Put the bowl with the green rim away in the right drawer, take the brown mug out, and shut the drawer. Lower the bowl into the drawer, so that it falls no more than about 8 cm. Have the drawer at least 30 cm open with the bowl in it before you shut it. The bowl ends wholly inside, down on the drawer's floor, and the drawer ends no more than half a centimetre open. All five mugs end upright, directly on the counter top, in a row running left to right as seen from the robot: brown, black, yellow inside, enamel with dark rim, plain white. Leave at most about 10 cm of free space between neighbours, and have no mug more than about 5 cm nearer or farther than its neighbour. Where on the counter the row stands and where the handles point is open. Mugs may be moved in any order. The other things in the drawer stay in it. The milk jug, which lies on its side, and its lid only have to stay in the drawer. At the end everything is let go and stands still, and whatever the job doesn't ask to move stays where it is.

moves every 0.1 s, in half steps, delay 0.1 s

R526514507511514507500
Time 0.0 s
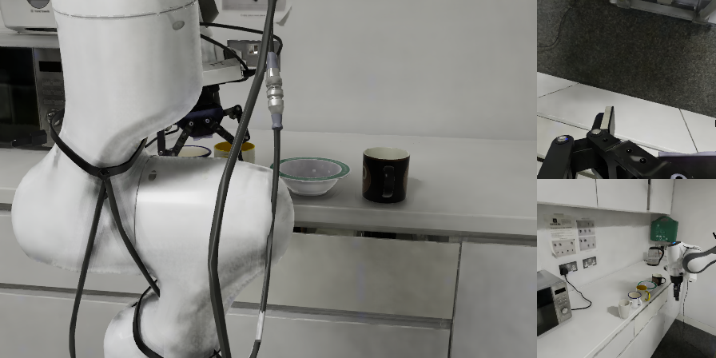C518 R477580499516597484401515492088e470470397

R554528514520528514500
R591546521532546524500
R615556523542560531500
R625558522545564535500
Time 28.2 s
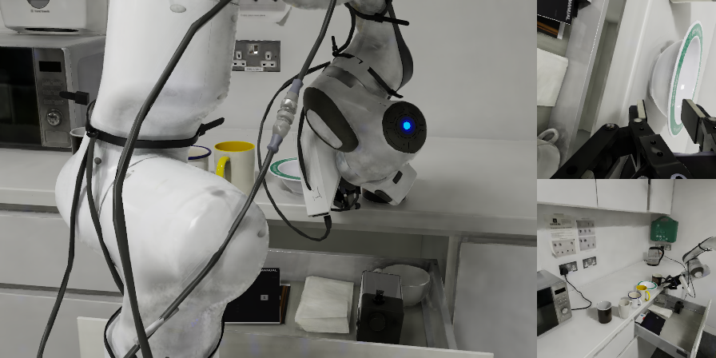C518 R527594536479551583483414548036e493478418

R500482517504502511500
R502482516503502509500
R502482516503500509500
R503484514503500507500
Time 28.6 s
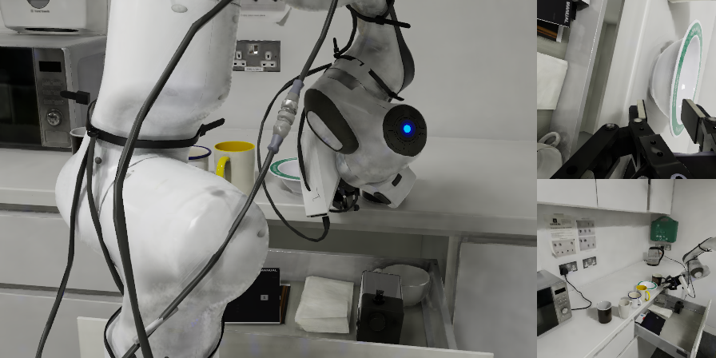C518 R527593537478550584486413548036e494478419

R503490509
R500496506
R498502501
R496504500
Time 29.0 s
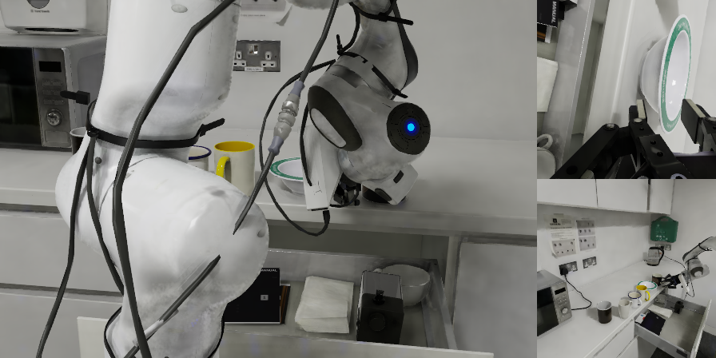C518 R528591539478548585489412546036e494478418

R497506499
R498504501
R498504501
hold
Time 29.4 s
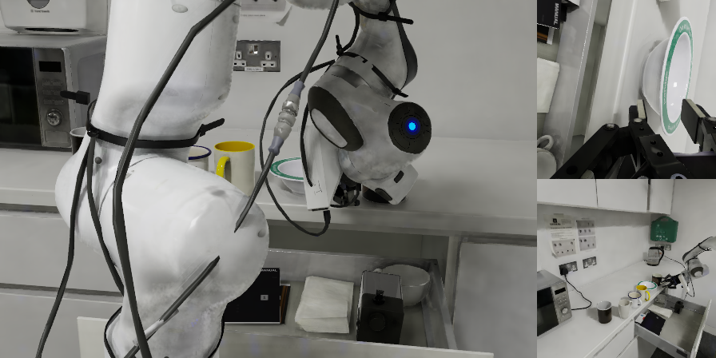C518 R527592538477548584488413547036e494478419

hold
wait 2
R499508520
R498516541
R494526560
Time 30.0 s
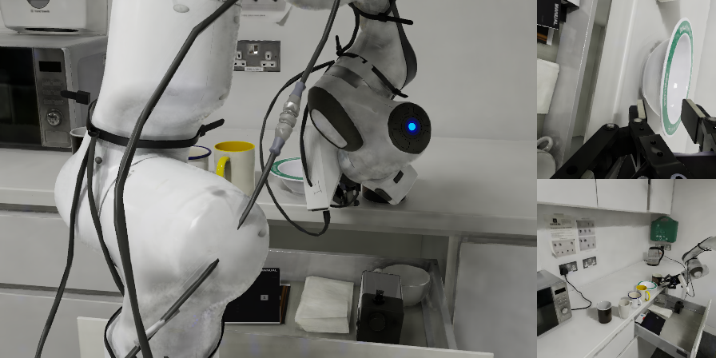C518 R527592539476548584488412547036e494479420

R494536570
R494540570
R494542569
R498536558501506497500
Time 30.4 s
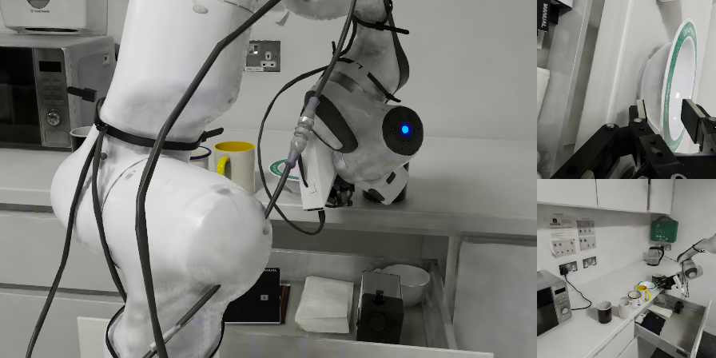C518 R525596548474548584488413547036e498482425

R499530549500506496500
R504520533502506495500
R506510521502506495500
R507504512502506495464
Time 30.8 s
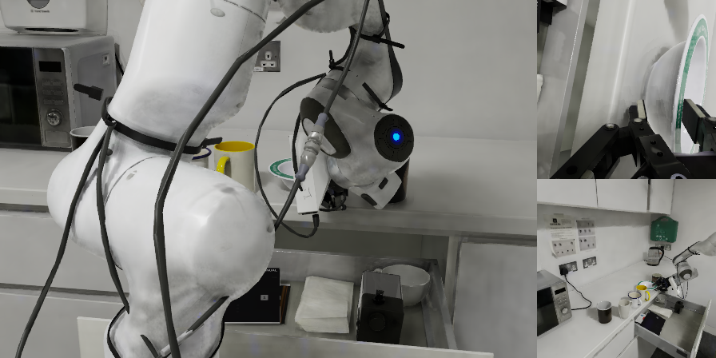C518 R523600554474549584489413547036e501486431

R507502508502504495464
R505502507502504495466
R505502507500504496475
R502504506500504496484
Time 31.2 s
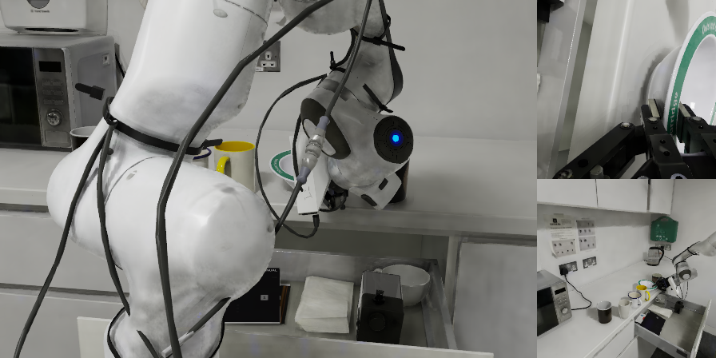C518 R524600555475548584489413547016e501487431

R503502507502504495484
R501474504500504496484
R503446501500504496490
R503428501500504496490
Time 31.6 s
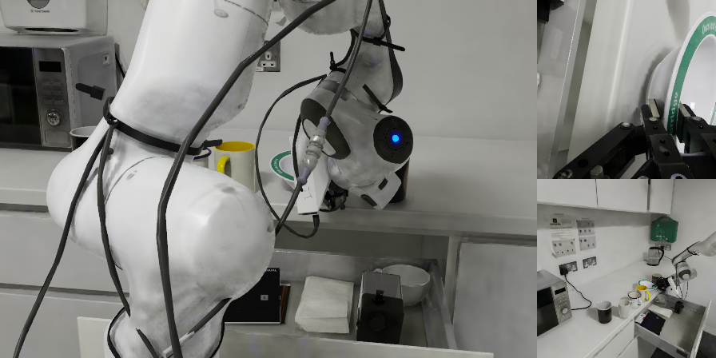C518 R524600556475548584489412547016e501487431

R499416498
R496432495
R494452489
R493474486
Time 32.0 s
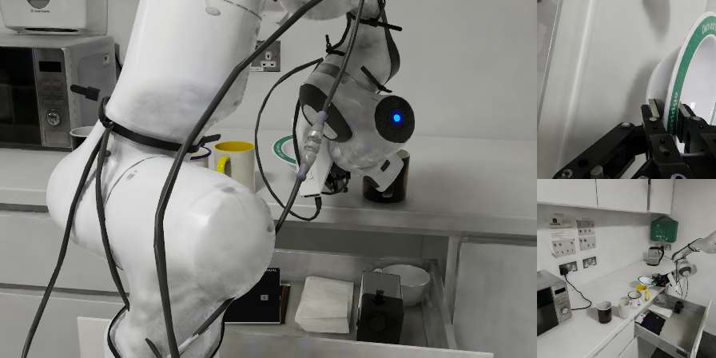C518 R525592558476548585488412546016e499485429

R492486484
R492490484
R492490484
R493488486
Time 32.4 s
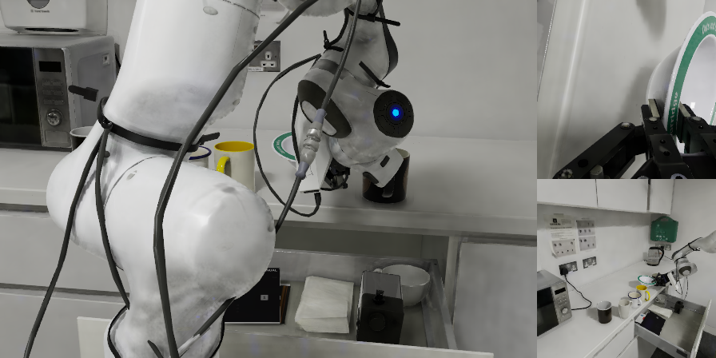C518 R525591557476548584488412547016e498484428

R496488489
R499490492
R500494496
hold
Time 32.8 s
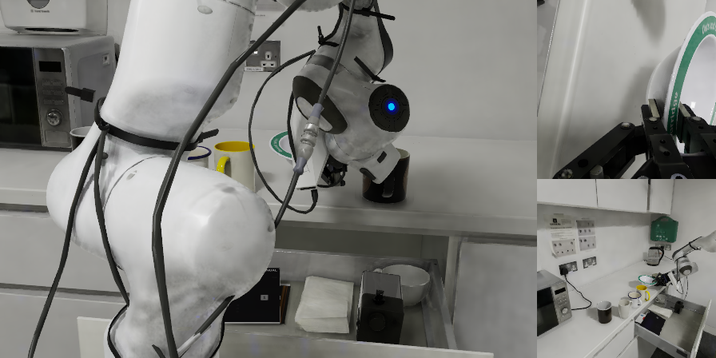C518 R524589556477549584488413547016e496482427

R503502501
R503504503
R501502504
R500502504
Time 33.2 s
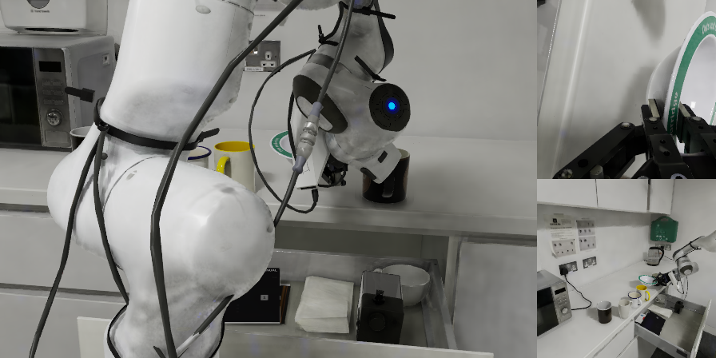C518 R524589555477549584488413548016e496482426

R500502504
R500502504
R501502504
R501502504
R498488488503478490490
R494474472504456482490
R489458447507430472490
R489444425507414467490
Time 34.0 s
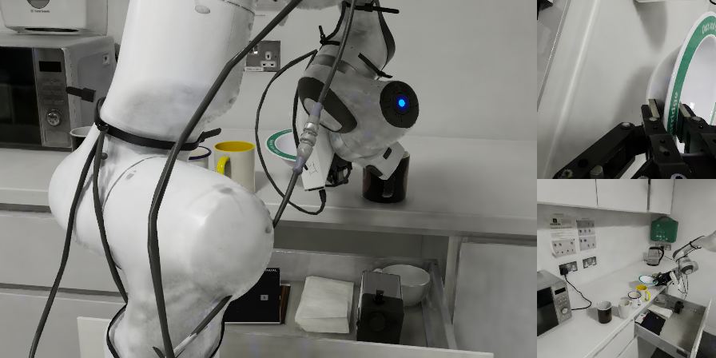C518 R522587553466550580473414543016e497482425

R484440410506404464490
R479444403507400461490
R474454403509396460490
R472466402509394462490
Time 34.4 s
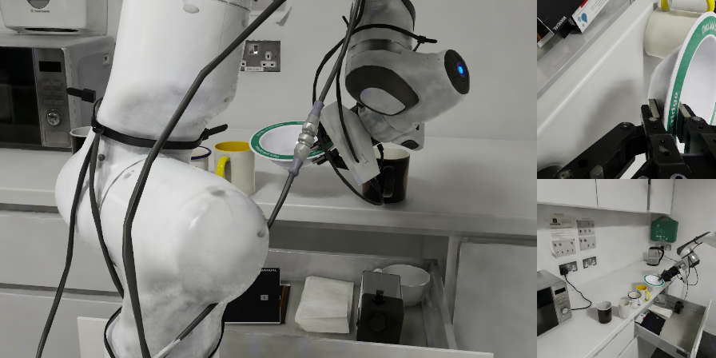C518 R520581541443556560445419523016e498480421

R471478400508392465490
R473488399508392465490
R476494400509390467490
R476498402509390467490
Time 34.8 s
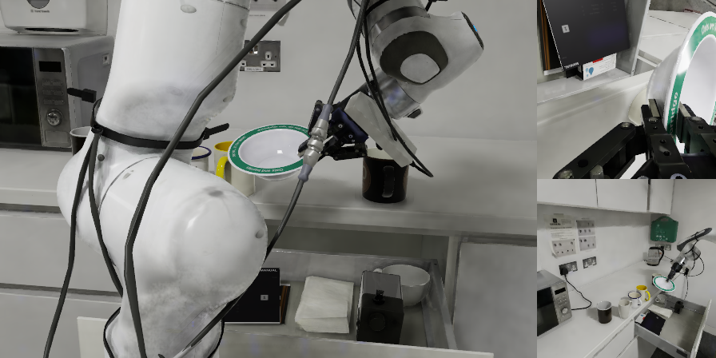C518 R515577524430567525429431486016e498480420

R475500405508388469490
R471500406508388469490
R472502408506386470490
R474502407506386470490
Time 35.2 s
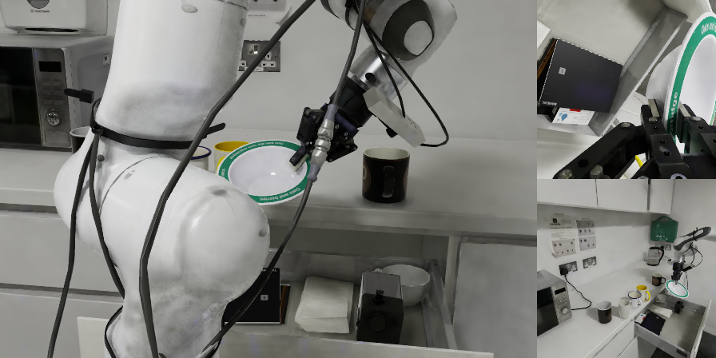C518 R511579508438578489438443446016e496480421

R479508414502386471490
R481518420500386472490
R482534430495386474490
R485548437491384476490
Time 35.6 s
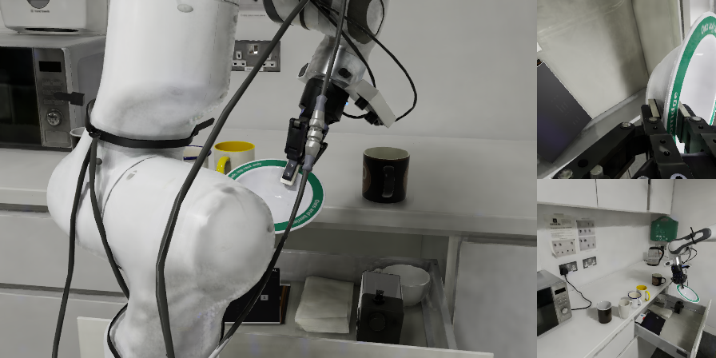C518 R507582495470585457473449418016e490478421

R491568454487384477490
R497582469486386480490
R500594483482386481490
R502604495478386481490
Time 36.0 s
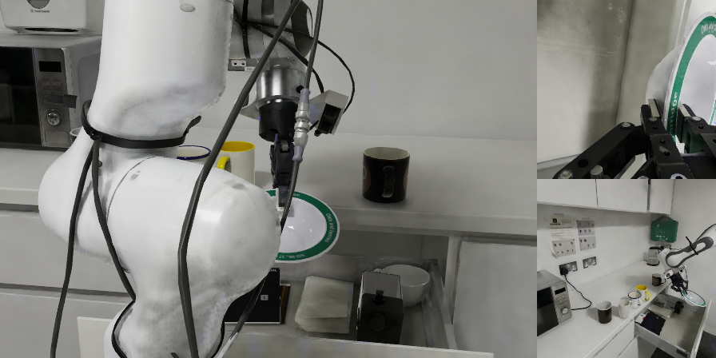C518 R506591490506583444509444418016e485478423

R503610501476386481490
R502614506474388482490
R500610506475398484490
R500604506475408486490
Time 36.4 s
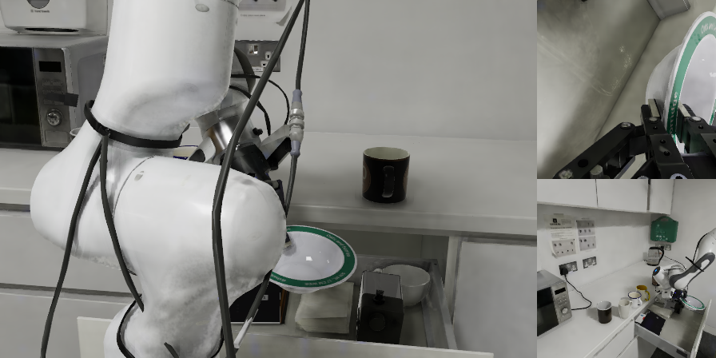C518 R506609489551571452544430443016e483482431

R501592508480434492490
R501582508486458497490
R503574509492476501490
R506570511496488501490
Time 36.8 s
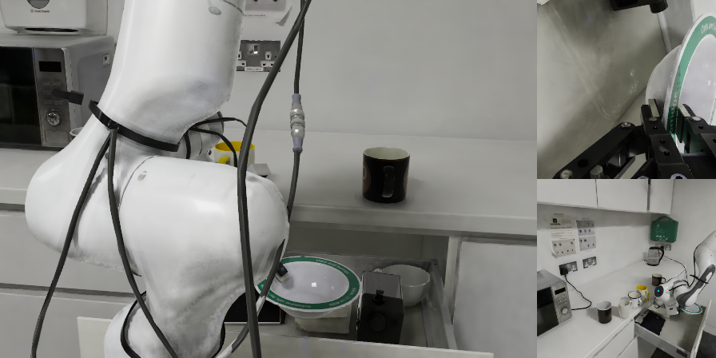C518 R506621489565565462553424462016e483487439

R505570509498494501490
R502572510
R499574515
R497576516
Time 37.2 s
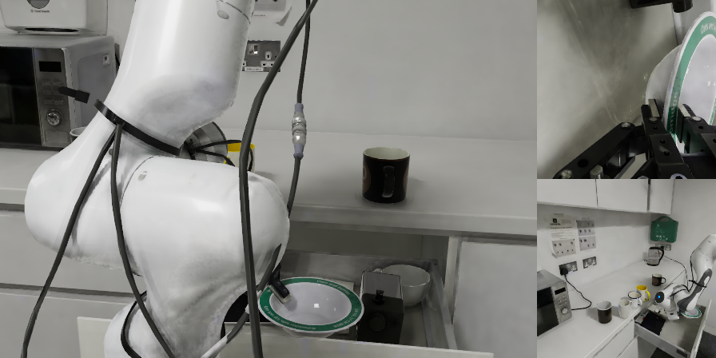C518 R506631488566565462554424464016e485491444

R499576515
R499578515
R501574515
R501570515
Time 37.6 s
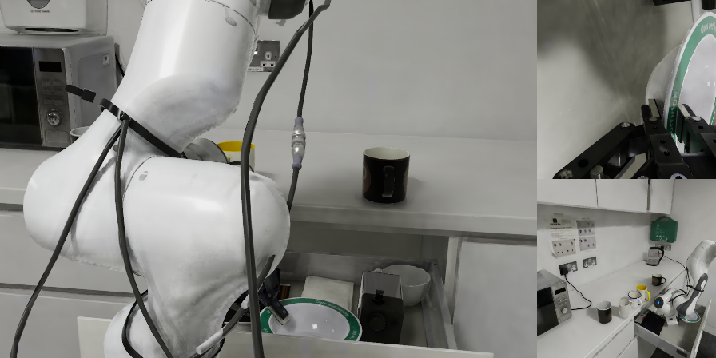C518 R506639488565565462555424464016e487497449

R501560515
R501552515
R501536515
R501526515
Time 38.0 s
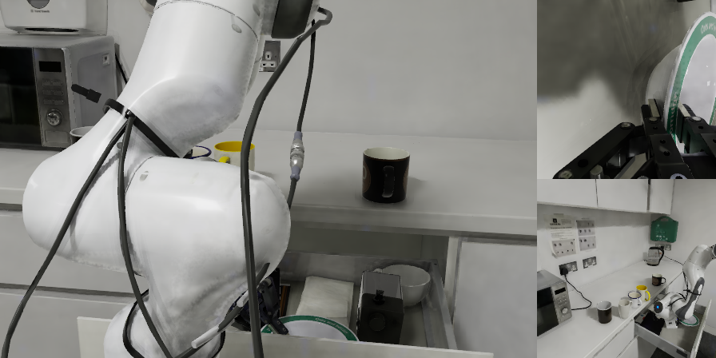C518 R506647488565565462555424464016e488502453

R501518515502496499520
R501514515502496499520
R502512512502496499520
R502512510501496497512
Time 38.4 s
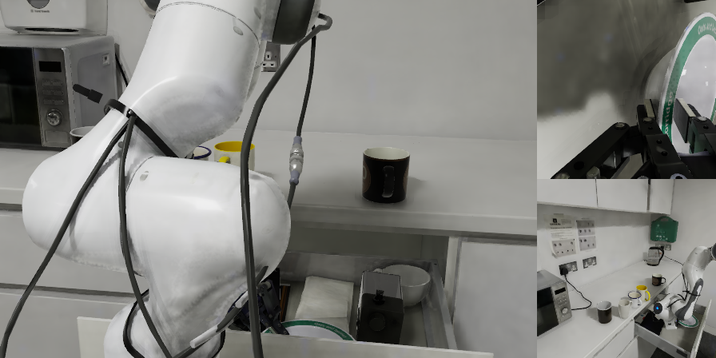C518 R506648489565566462555425463032e488504455

R502514510
R501516508
R498516507
R500512504
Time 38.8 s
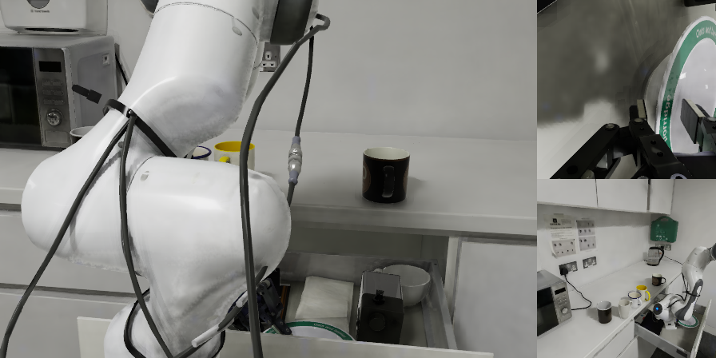C518 R506649489566565463554424464036e487504455

R500508504
R501506504
R501504504
hold
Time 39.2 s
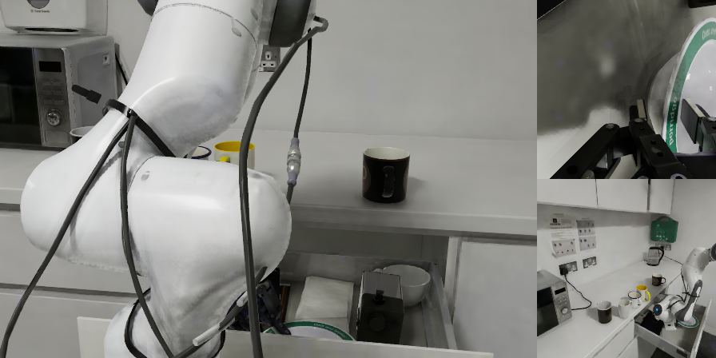C518 R506650490566565463554424464036e487505456

hold
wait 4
R476470511503502501500
R453442524
R442394528520522497500
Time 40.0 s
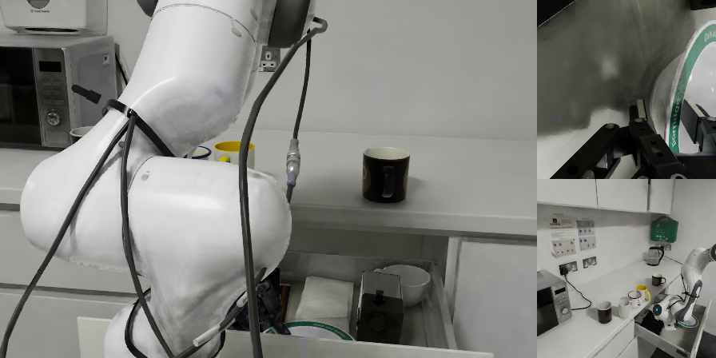C518 R505650491566566464555425464036e486504455

R440348522534542494500
R468318501558568489500
R497306480575586485500
R540332436585598483500
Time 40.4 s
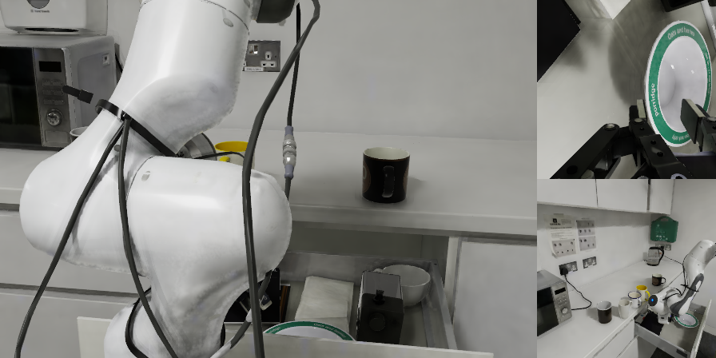C518 R497630499560572464538436433036e482493445

R570366401592604485500
R598406367594606484500
R612434349596608483500
R622456335598608483500
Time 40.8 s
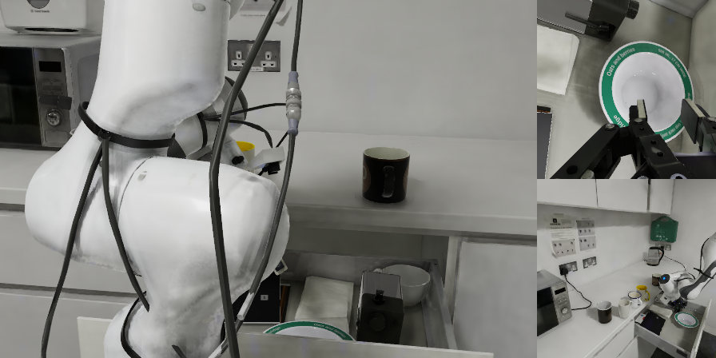C518 R508616491550582472497469405036e480478425

R623468331599608485500
R623476332596604481500
R621482338594600482500
R611488350585594483500
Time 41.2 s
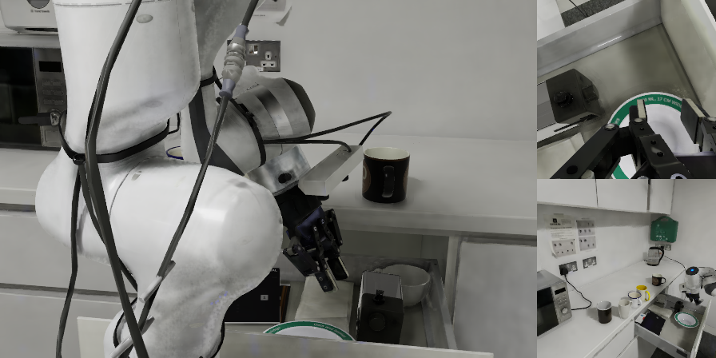C518 R529613471546588488446518418036e475471403

R602492362580588485500
R589498379572580488500
R582502395566574488500
R580514406562570490500
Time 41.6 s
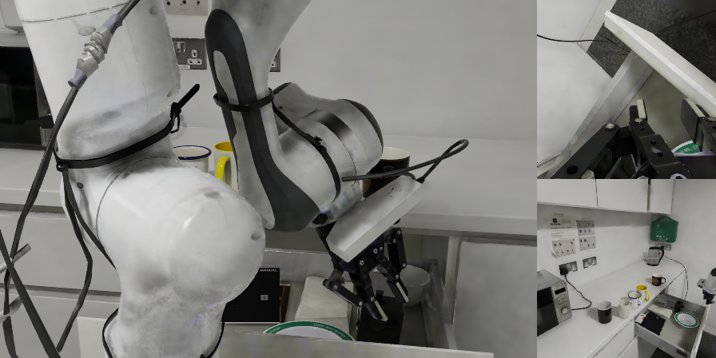C518 R545613453551586503422547459036e474470394

R581524414562570490500e561504509
R582542429559564491500e585508528
R583560437555562494500e603514547
R574580458545550496500e617522567
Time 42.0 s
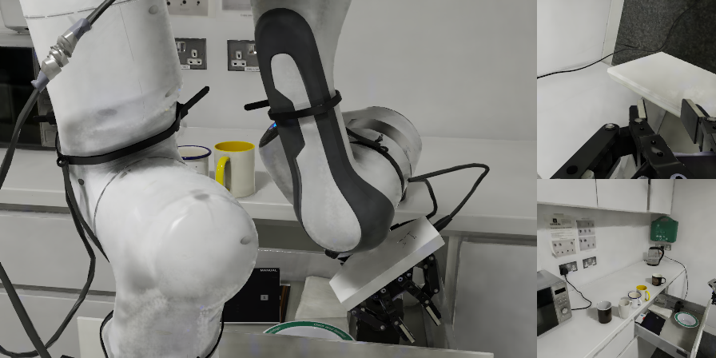C518 R553615442556582509418557493036e478471394

R566598476537540495500e626530585
R549598499525528497500e618534586
R532590516515516499500
R522562530506508500500
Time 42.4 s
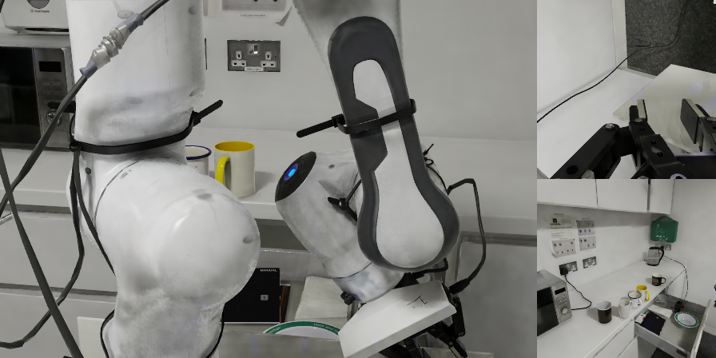C518 R560627437560579511420558518036e491473402

R519534534
R518512536
R518500536
R515496541505502496500
